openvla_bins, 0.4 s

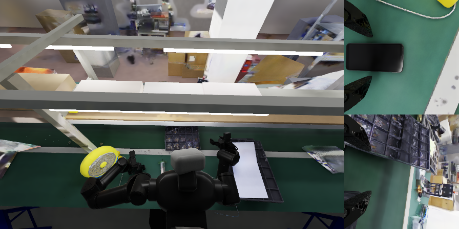R 398 214 1218, -22 -25 94, 97 -18 18, 92. L -318 541 1218, -2 62 78, 95 -24 22, 92. Camera 1307, 2 -62 -78

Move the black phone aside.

128 128 128 128 128 128 255 128 129 132 128 128 128 255
